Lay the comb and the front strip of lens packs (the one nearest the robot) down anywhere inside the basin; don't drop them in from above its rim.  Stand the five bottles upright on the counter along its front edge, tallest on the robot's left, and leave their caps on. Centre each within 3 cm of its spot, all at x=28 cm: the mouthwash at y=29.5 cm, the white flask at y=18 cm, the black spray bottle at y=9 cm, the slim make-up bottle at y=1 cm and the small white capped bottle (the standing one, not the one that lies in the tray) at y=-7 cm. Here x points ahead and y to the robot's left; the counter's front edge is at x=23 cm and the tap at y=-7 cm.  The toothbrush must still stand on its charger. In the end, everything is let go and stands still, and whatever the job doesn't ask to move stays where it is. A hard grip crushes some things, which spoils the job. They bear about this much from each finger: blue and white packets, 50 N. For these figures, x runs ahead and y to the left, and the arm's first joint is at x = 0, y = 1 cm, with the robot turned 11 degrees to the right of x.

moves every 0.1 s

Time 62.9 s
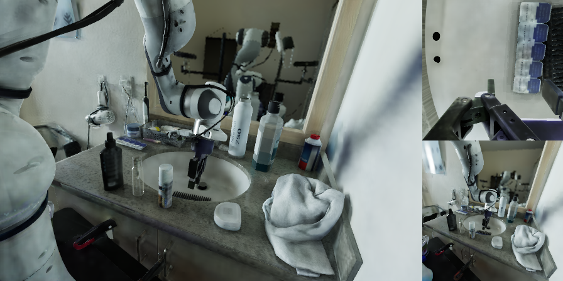C521 R494601401487595471521531593059e455460341

R500407504508481499500
R506413514510473499508
R512418523512468498508
R520428536512465498509
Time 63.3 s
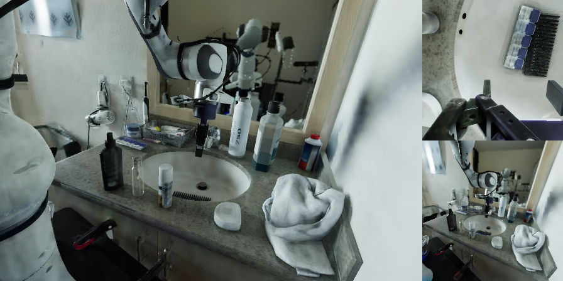C521 R497572406496598479498521598067e446452328

R527435547512464498500
R533441555511463498506
R536445561511463498500
R539447564511463498508
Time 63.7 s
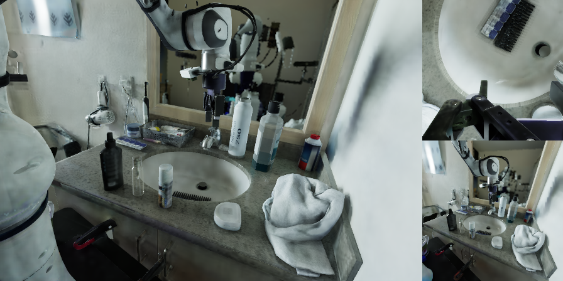C521 R505551420505600493464508593074e445451325

R541450566510464499500
R547457566508470500506
R552463565506476502500
R552472561504485502500
